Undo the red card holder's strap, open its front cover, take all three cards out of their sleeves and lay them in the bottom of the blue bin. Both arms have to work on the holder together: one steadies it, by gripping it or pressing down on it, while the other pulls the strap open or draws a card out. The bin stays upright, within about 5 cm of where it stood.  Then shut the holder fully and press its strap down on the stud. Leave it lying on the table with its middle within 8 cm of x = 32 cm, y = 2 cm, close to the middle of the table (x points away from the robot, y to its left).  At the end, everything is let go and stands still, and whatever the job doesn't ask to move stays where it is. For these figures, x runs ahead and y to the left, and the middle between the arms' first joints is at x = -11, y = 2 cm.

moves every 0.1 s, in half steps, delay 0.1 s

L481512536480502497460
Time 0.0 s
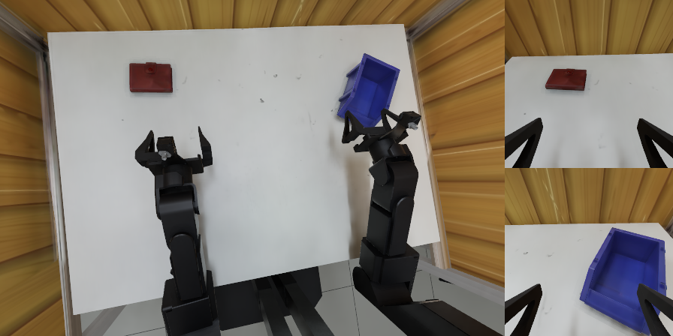C581 R587621293490538592599500511099e612632179 L471622275486537592599503514099e475631162

L464520570460504494460
R504502501 L443506603460502498469
L435506604460502498490
L443526593454502496500
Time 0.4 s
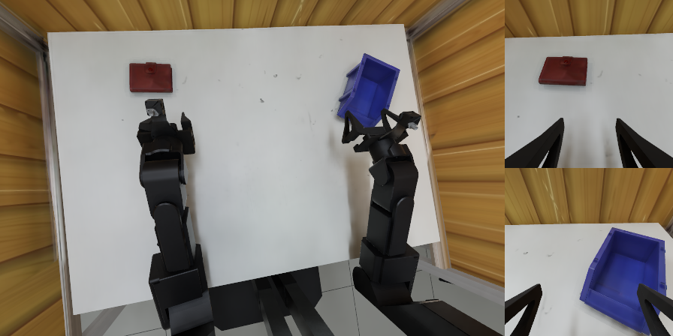C581 R587621293490538592599500511099e612632179 L464627290492564576600501510053e468627181

L441534591452502497500
L444528595454504496500
L445530593450504495500
L445534589450502495500
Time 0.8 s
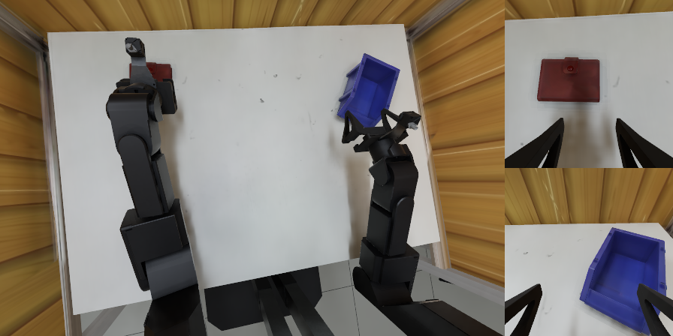C581 R587621293490538592599500511099e612632179 L455633307497586551600500506054e460615206

L444538585452500495500
L459550561466500497500
L470560542480498499500
L482548512488498500500
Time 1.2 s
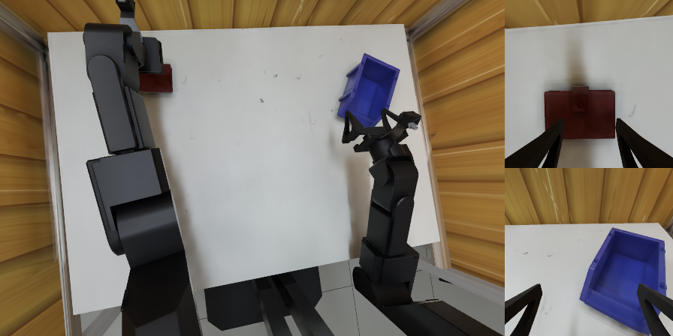C581 R587621293490538592599500511099e612632179 L449638323500594535600498505054e456599225

L491530493490500501500
L494506497
L494502499
L494500499
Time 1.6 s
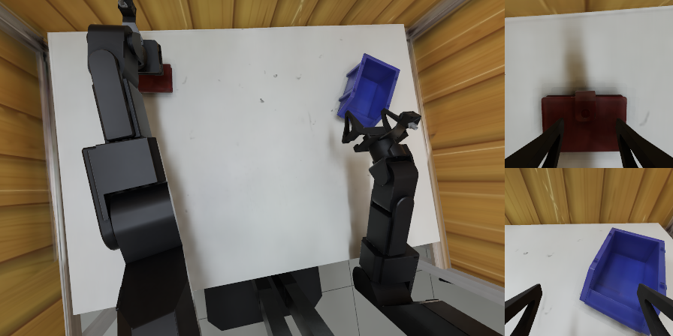C581 R587621293490538592599500511099e612632179 L448642322500595531600498505054e456596228

L494498501
L496498501
L496498501
L498496502
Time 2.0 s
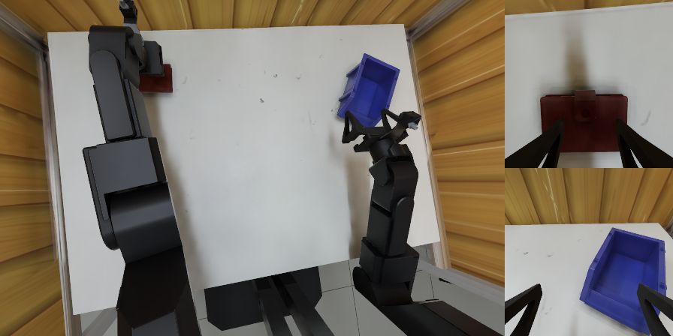C581 R587621293490538592599500511099e612632179 L448643321500595530600498505054e456596228

L497496504
L497496504
L498496502
hold
hold
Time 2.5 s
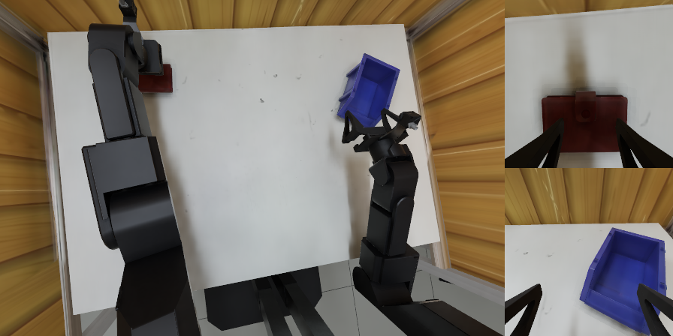C581 R587621293490538592599500511099e612632179 L448642322500595530600499505054e456595229

hold
L495510503
L493518505
L494516501
L496514501
L495514505500498500500
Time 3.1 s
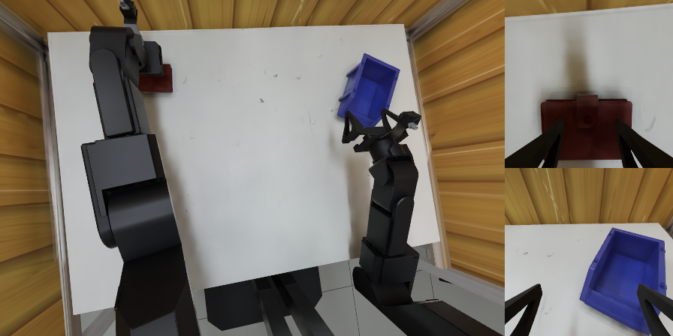C581 R587621293490538592599500511099e612632179 L448644323500595531600499505054e456594229

L497514506
L500512502
L502512500
L502514500
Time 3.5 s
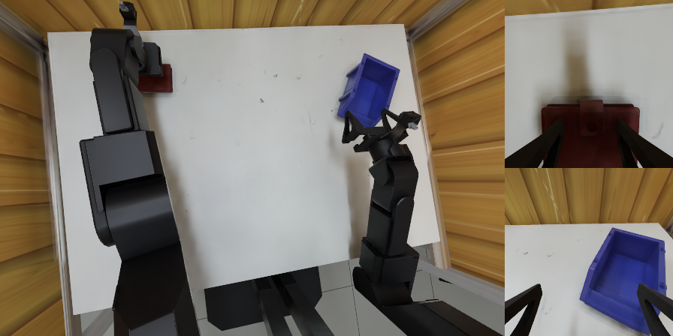C581 R587621293490538592599500511099e612632179 L446647323499595531600499506054e456592231

L504512501
L504508501
L504506499
L504506499
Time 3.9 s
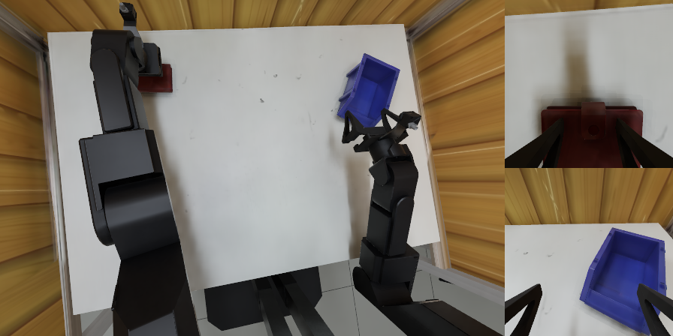C581 R587621293490538592599500511099e612632179 L446647324499595531600499506054e456592231

L504506499
L505506497
L505506497
L504506499
L504504499
L504506499
L504504499
L504504499
L504504499500500500460
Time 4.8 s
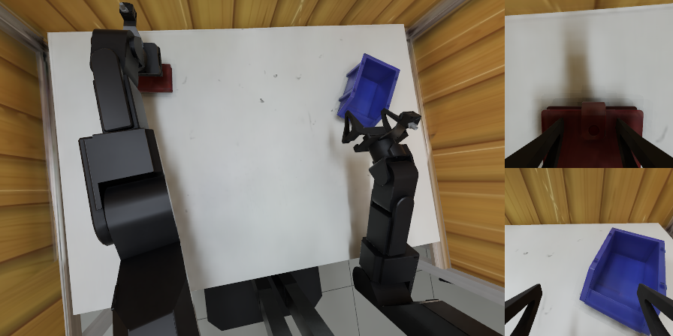C581 R587621293490538592599500511099e612632179 L446647324499595531600499506054e456592231

L504502501500500500460
L506500501500500500470
L500500500500500500487
L500500500500500500487
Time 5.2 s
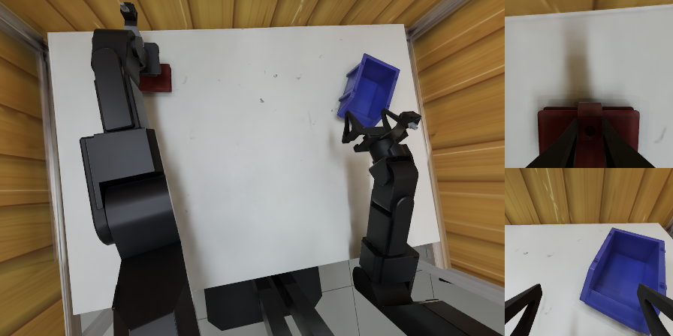C581 R587621293490538592599500511099e612632179 L446647324499595531600499506024e456593230

L500500500500500500487
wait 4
L520492485
L539486469500498500490
L560490462506498501490
L570488463506498499490
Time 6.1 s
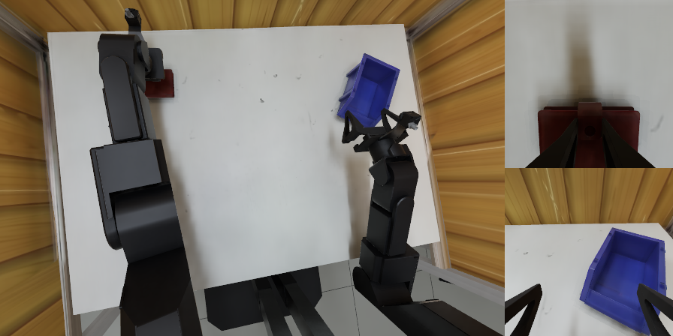C581 R587621293490538592599500511099e612632179 L450647319496596528600502508024e457598227

L565486469508500497490
L559486468506500497490
L554484461506496499490
L549484466506496501490
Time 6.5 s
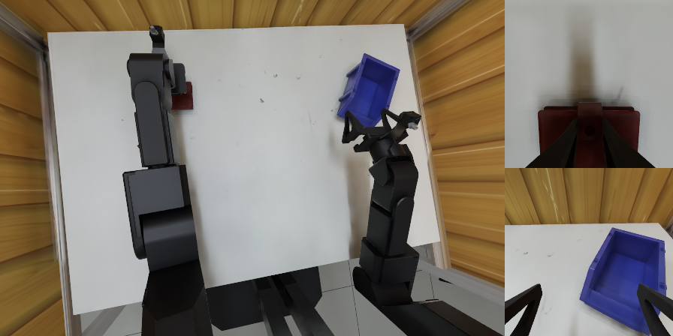C581 R587621293490538592599500511099e612632179 L464647310497596528600500509024e464610218

L553486467506498499490
L554484463506498499490
L545488468506498501490
L549490466e515524468
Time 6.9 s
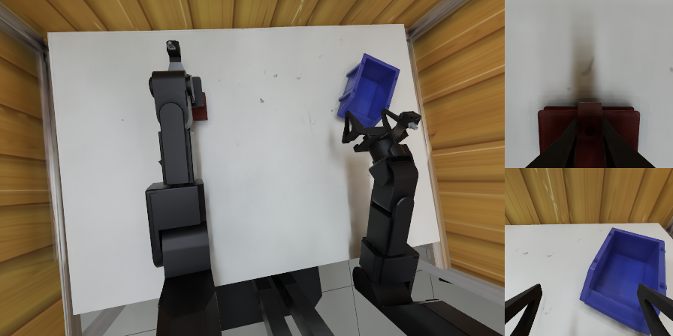C581 R587621293490538592599500511099e612632179 L474647302497596528599500512024e470617211

L553488465e514522470
L543490468506500501490
L543494470
L538490473
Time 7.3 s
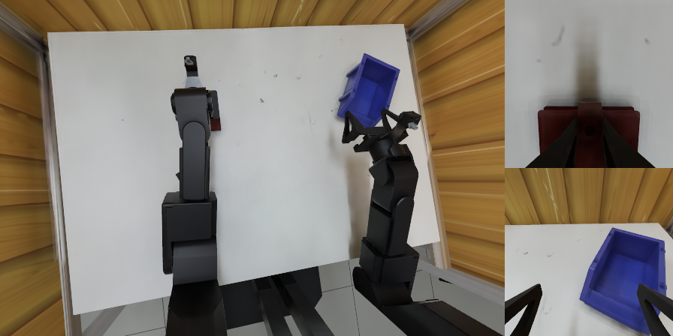C581 R587621293490538592599500511099e612632179 L481647297496596529599500513024e473621207

L538490475
L531492478504498501490
L516490488
L516494488e495502493
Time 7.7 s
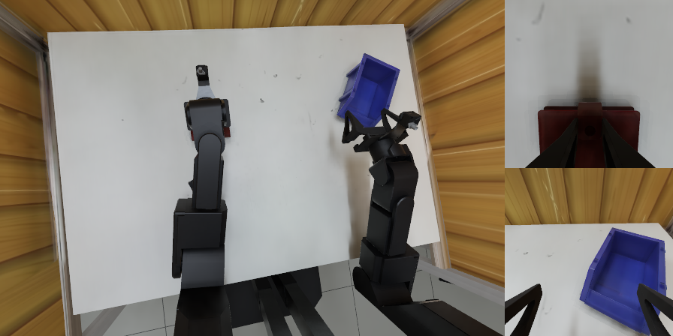C581 R587621293490538592599500511099e612632179 L488647292496595529599500514024e477624203

L512494489e491502493
L510498487
L500498486
L504498486
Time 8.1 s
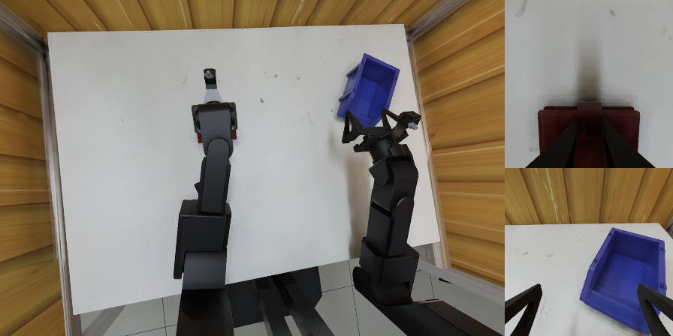C581 R587621293490538592599500511099e612632179 L492647291497595530599499514024e478624202

L506500487
L506502487
L503502490
L503500492e492500497
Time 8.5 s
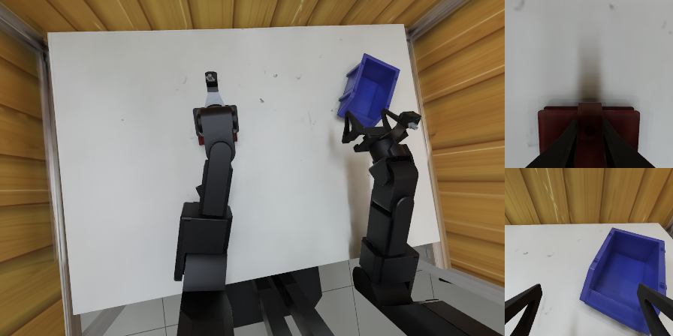C581 R587621293490538592599500511099e612632179 L492647289495595531599500514024e478625201

L503500494e490500497
L499500494
L493500495
L493500495
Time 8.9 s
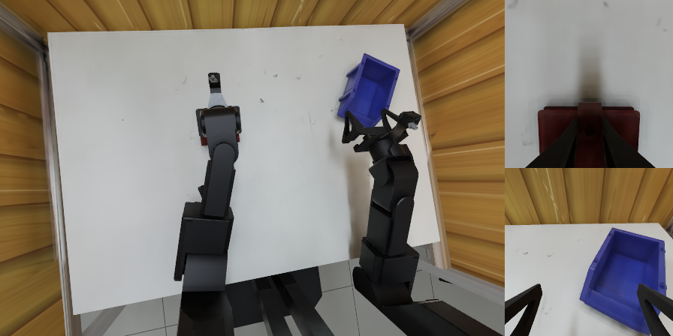C581 R587621293490538592599500511099e612632179 L494647289496595531599500514024e478625201

L493500495
L492500497
L494500497
hold
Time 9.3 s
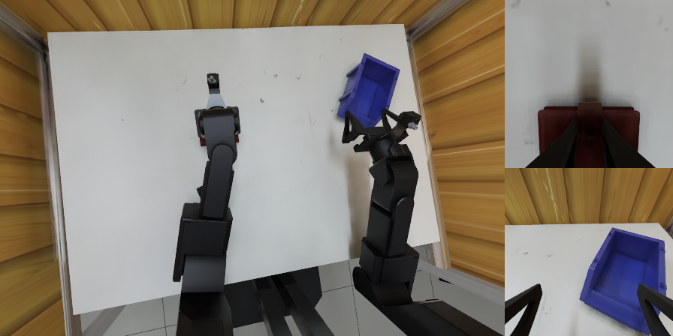C581 R587621293490538592599500511099e612632179 L493647289496595531599500514024e477625201

hold
hold
hold
L500500500498500500531
L500500500500500500531
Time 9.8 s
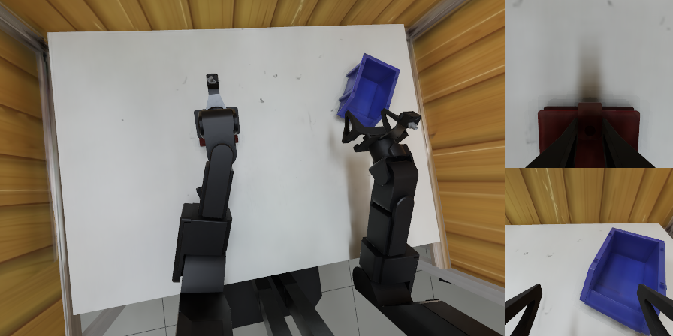C581 R587621293490538592599500511099e612632179 L493647288496595531599500514027e477625201

L502500502500500500524
L502500502500500500505
hold
hold
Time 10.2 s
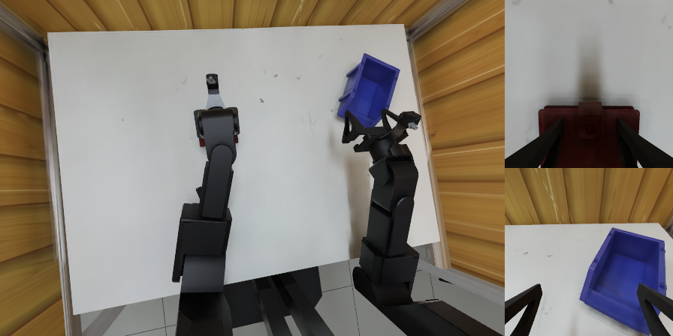C581 R587621293490538592599500511099e612632179 L493647288496595530599500514054e473623201

hold
L502480502498520502500
L502462502495540503500
L473462508495572523500
L484462516494592517500e387400555
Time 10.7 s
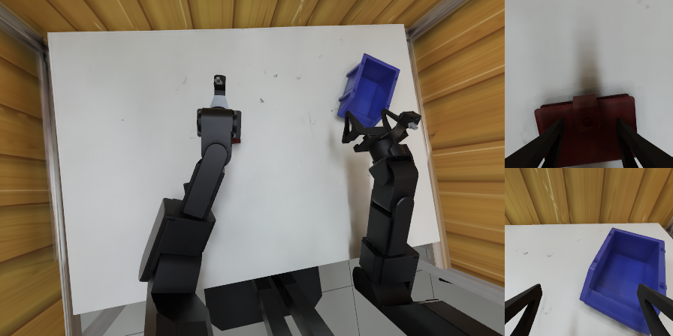C581 R587621293490538592599500511099e612632179 L493645287502597524599502484054e458614207

L498470516492596511500e413398561
L479480517493596519500
L470488514488590516500
L477490517488590516500
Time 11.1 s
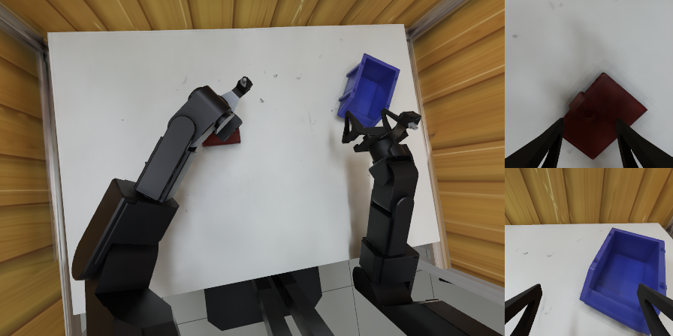C581 R587621293490538592599500511099e612632179 L495641286512599512560503420054e444595218

L481490520490590515500e496388586
L483490520488590511500e514386589
L471492518493592509500
L479500519494588497500
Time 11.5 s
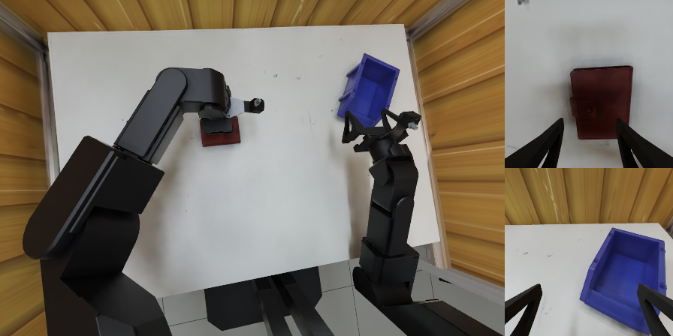C581 R587621293490538592599500511099e612632179 L494639287510599499499500400054e444579231

L506502513491590491500
L529488512489590478500
L496476514499620492500e557286587
L486470500493646491500e567306572
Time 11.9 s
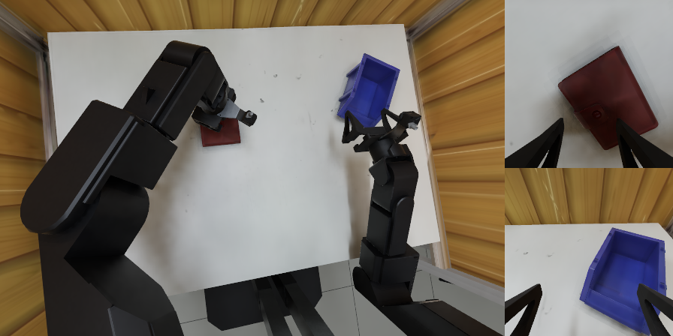C581 R587621293490538592599500511099e612632179 L497643292518598494448504414054e453565242

L469490477484660500500e571360552
L468508457475662509500e569420538
L477508462480600513500
L494502487493524509500
